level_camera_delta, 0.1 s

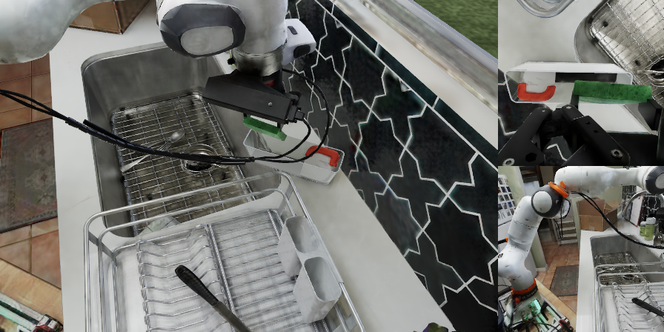R 32 503 547, 8 98 17, -92 0 40, 67. Camera 920, 0 76 65, 100 0 0

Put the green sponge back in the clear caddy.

R502499502501498500485
